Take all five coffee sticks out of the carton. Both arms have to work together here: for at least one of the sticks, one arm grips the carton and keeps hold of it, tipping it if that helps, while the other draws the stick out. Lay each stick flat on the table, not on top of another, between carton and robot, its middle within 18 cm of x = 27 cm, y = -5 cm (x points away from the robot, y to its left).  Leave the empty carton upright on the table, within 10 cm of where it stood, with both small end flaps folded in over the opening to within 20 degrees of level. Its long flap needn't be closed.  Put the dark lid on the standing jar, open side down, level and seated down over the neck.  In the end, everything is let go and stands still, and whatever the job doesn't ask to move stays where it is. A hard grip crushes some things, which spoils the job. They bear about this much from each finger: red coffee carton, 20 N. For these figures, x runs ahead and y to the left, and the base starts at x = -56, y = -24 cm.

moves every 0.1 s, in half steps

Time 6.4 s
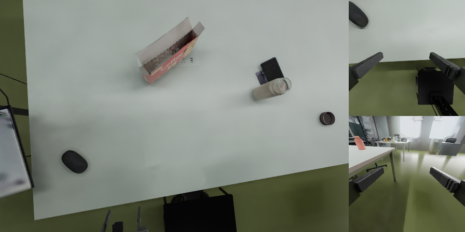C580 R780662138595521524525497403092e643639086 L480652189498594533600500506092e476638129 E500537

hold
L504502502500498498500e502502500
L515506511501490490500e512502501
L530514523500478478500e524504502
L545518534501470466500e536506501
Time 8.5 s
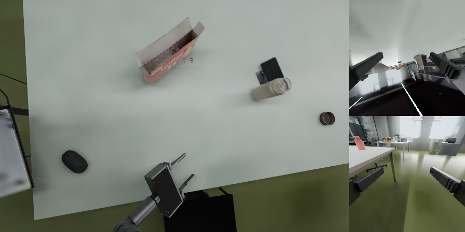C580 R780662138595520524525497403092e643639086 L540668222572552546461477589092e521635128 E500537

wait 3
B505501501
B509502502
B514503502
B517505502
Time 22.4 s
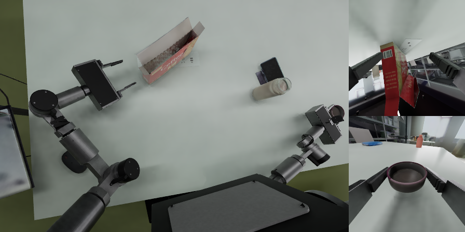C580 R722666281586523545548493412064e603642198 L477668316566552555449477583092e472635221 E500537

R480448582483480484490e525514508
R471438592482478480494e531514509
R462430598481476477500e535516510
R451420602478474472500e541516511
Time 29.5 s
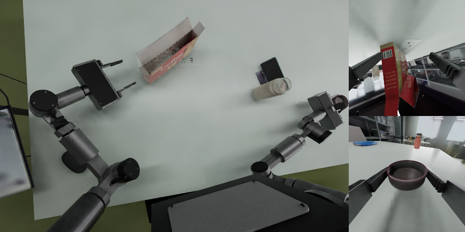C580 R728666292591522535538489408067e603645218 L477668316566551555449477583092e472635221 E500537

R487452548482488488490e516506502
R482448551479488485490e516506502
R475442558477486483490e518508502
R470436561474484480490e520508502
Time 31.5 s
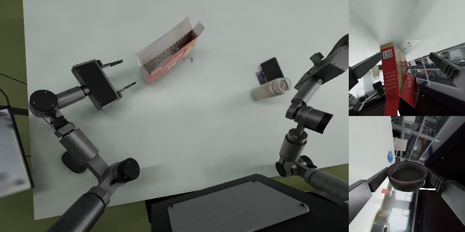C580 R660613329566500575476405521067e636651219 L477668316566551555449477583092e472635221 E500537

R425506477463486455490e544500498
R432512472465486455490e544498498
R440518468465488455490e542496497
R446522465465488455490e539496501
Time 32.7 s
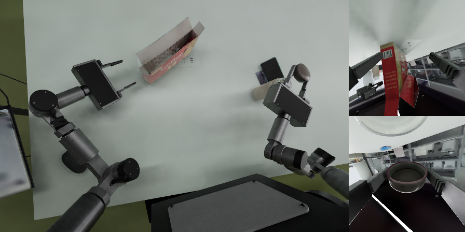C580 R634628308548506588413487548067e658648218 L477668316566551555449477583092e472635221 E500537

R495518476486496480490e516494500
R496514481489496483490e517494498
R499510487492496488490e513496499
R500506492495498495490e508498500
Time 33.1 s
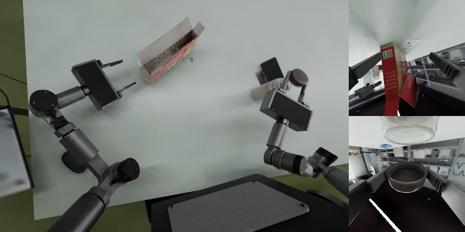C580 R634630305546507588411500546067e660647218 L477668316566551555449477583092e472635221 E500537

R501502496e502500500
hold
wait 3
R498506500
R498512502
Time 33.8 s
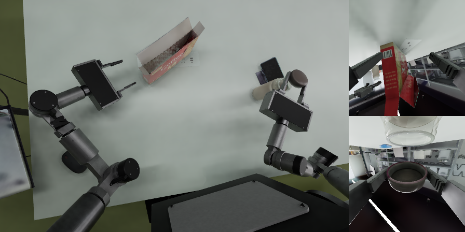C580 R634631305546508588411501546067e660647218 L477668316566551555449477583092e472635221 E500537

R498512502
R498510502
R498510502
R500510500
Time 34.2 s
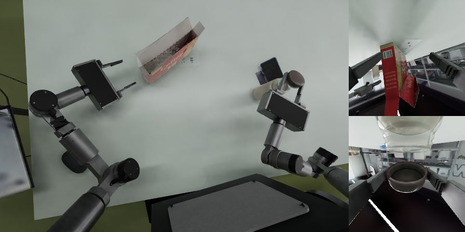C580 R633633305546508588411501546067e661647218 L477668316566551555449477583092e472635221 E500537

R500510500
R498508500
R498506502
R500506502
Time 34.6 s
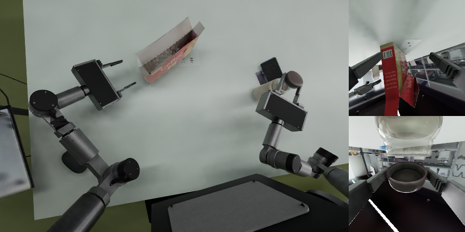C580 R633635305546508588411501546067e661647218 L477668316566551555449477583092e472635221 E500537

R500506500
R500506500
R498506500
R498506500
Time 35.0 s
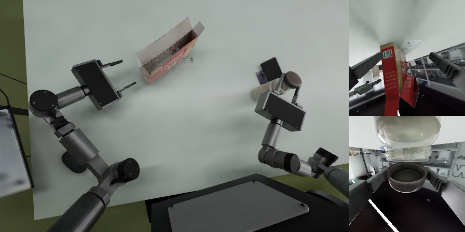C580 R633636305546508588411501546067e661647218 L477668316566551555449477583092e472635221 E500537

R500506500
R500508498
R500508498e498500489
R500506500
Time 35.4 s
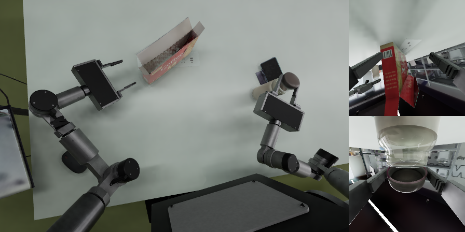C580 R633637305546508589411501546067e661647217 L477668316566551555449477583092e472635221 E500537

R500506500
hold
hold
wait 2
R497502493505500497490
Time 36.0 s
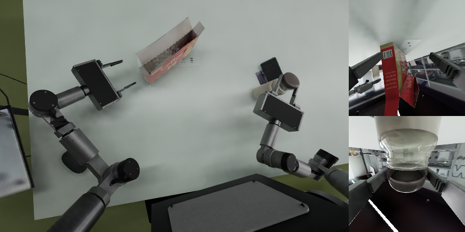C580 R633638305546507588411501546067e661647216 L477668316566551555449477583092e472635221 E500537

R492504488509500496490
R494508490516500491490
R495510493523500489490
R497508495526500485490
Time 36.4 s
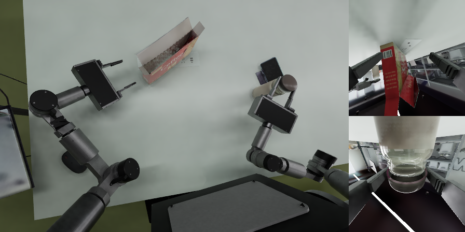C580 R632640303546492588411500546067e662647215 L477668316566551555449477583092e472635221 E500537

R499508496531500482490
R500510498521500488490e489504485
R500514502510500494490e487504477
R500518502
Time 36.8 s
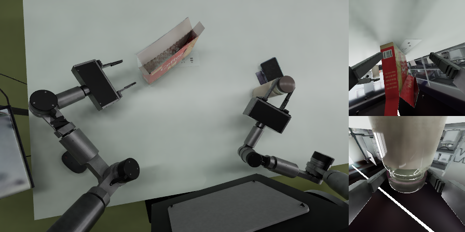C580 R632642303545477586411501546067e661647213 L477668316566551555449477583092e472635221 E500537

R502518502
R500508500
Re494502488
R500500500500500500519e496500489
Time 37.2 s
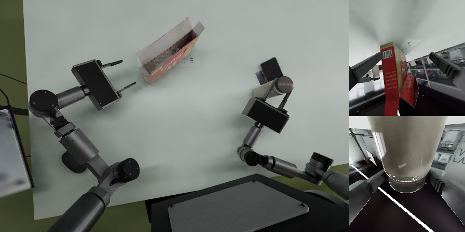C580 R632644303545476586411501546070e660647212 L477668316566551555449477583092e472635221 E500537

R500502500500500500519
R500502500500500500511
hold
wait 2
R498492498
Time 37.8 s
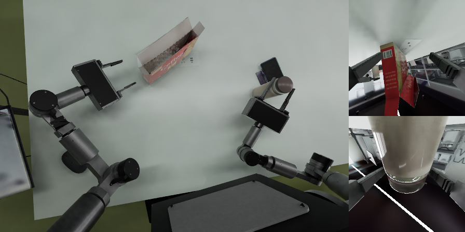C580 R632643303545476586411501546084e660647212 L477668316566551555449477583092e472635221 E500537

R497482495
R497480493
R497480493
R497480493e494500480
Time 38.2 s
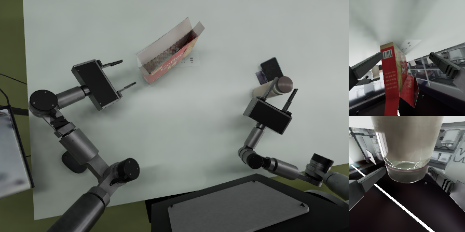C580 R631639301545476586411501546084e660647210 L477668316566551555449477583092e472635221 E500537

R497480495e494500480
R495480493
R497480493
R499490496
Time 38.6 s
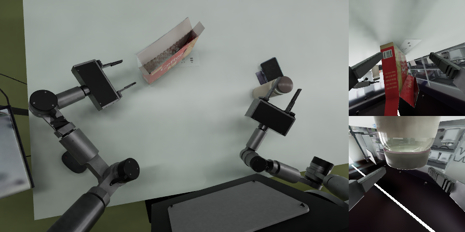C580 R630635300544477586411501546084e659647208 L477668316565551555449477583092e472635221 E500537

hold
hold
hold
L531500489494500492500e517498496
L589496469481500477500e548492486
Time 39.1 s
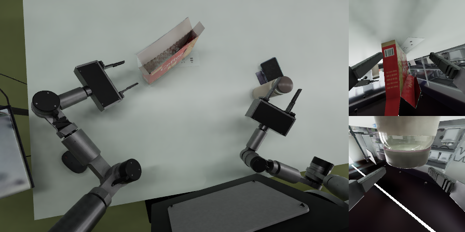C580 R630635300544476586411500546084e660647208 L482668314568550554447483583092e474635220 E500537

L601492463479502473500e555488484
L549496482491502488500e526494492
L511500496
hold
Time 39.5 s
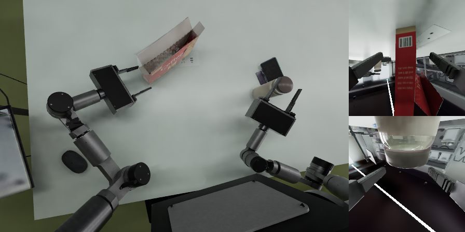C580 R630635300545477586411500546084e660646208 L493667311573547549447494585092e480633218 E500537

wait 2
R488500508492490498500 L505506505500500500494
R478500516484480496500 L512514511500498500494
R488500510490486498500 L509510506500498500495
R486500509491486496500 L509510506e486514489
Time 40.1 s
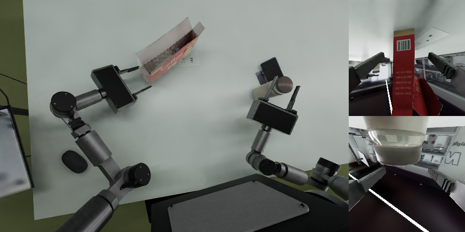C580 R627635302535483592407505536084e665645207 L494669312572547550446494584086e480634218 E500537

R477502513485478495500 L512512511e482516490
R486500507490486498500 L509508506
R488500509488486497500 L509510506
R478502514483478494500 L514512511
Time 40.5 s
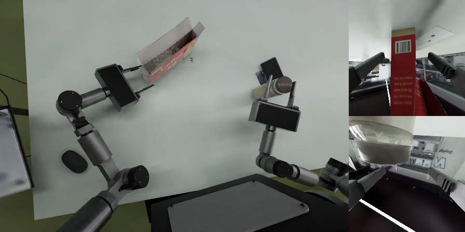C580 R623635305522492597403511522084e671641207 L496671314572548550446494584086e479635217 E500537

R486500507491486496500 L511508507e487510493
R486500509490486498500 L511506507e483512492
R478500514484478496500 L514512509
R488500508490486498500 L509508506
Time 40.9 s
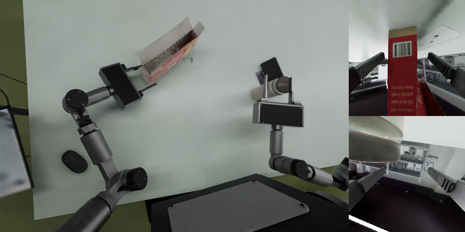C580 R619636307509500600402515509084e679637209 L499673316572548550446494584086e477637216 E500537

R488500510490486498500 L511508507
R478500514485480495500 L516510512
R486498509491486496500 L508508508e485510495
R486500509490486498500 L502502502500500500494e479512491
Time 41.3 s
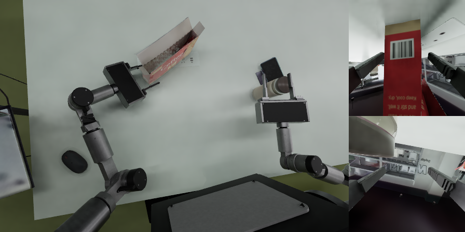C580 R616636309498509600402518496084e685633212 L502674317573547550446494584085e476637216 E500537

R478502514484478496500 L498502498500500500494
R486502507490486498500e521480505 L500502500500500500488
R486498507491488496500e515484505 L500500500500500500488
R479502512485482495500 L500500500500500500488
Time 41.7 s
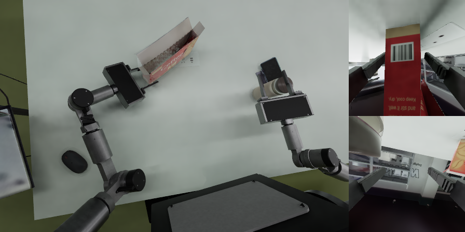C580 R612637311486519597403519482084e690628216 L502674317572547550446494584070e475638215 E500537

R477504511482480496500 L500500500500500500488
R477502511484480496500 L500500500500500500488e485510495
R475502509486482497500 L500500500500500500488e483510494
R478504507486484497500e509488525 L500502498500500500488
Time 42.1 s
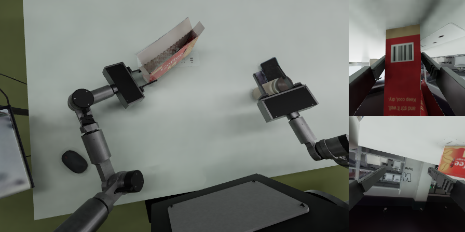C580 R607637313473531591408519467084e695622224 L501675317572548550446494584054e473639214 E500537

R476506507484486496500e501496525 L500500500500500500488
R474510506484488496500 L500500500500500500488
R472510504484486496500 L500500500500500500490
R478506505488490497500 L500500500500500500494
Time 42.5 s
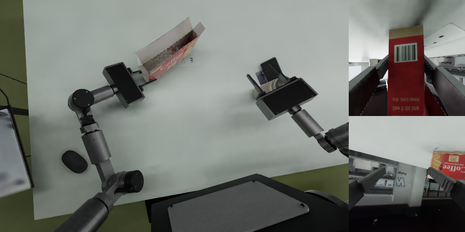C580 R601639314466542584412517456084e694622230 L501674317572548550446494584047e473639214 E500537

R481508504488494497500 L502500500500500500494
R477510501486494497500 L500500500500500500494e487508495
R473510500486494497500 L500500500500500500504e485508495
R479510501490494498500
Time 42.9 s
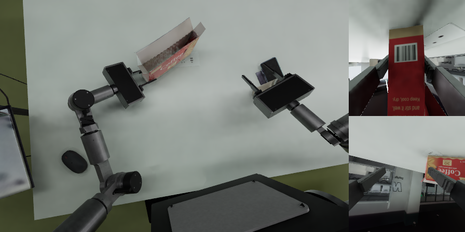C580 R597642314463550578415515450084e690624237 L501674317572548550446494584047e472640213 E500537

R482510498492496498500 L491494504510504508500
R480514498491498496500 L482486506520506519500
R484506498494500499500 L487490503512502511500
R486506497494502499500 L487494503512504511500
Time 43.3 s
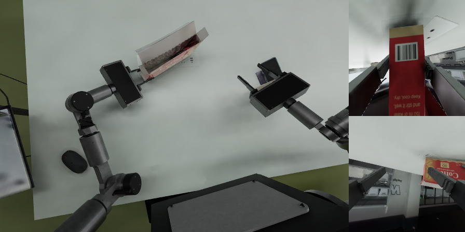C580 R593643314464555575415514449084e685627242 L499672318570549553450481584045e471641212 E500537

R483514494491502496500e473508539 L480490508522506519504
R486508497e488496534 L488492506514504511500
R486508499496502499500 L489494504514504511500
R483516494494502499500 L480490506522506519500
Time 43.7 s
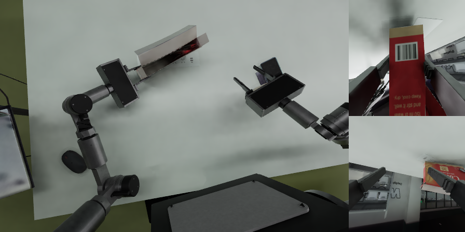C580 R590646313465559573415513449084e680629248 L495670320566549557456464582045e469642211 E500537

R489508495 L487494503513504513500
R487510495495502497500e474506525 L487494503514504511500
R481516494493504496500e461510534 L482490508523506517500
R486508497 L488494506516504512500
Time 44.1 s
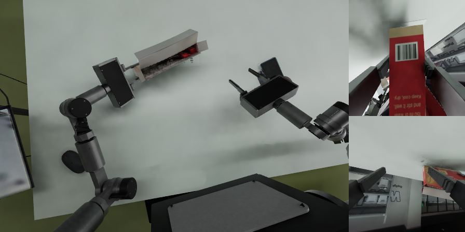C580 R587649311467563571414512450084e674631252 L491669321562549561464449578045e467643209 E500537

R486508497496502499500 L487494503516506512500
R483514494493504496500 L480490506525508518500
R487510495494502499500 L489494504516506512500
R487508495496502499500 L491496504514506511500
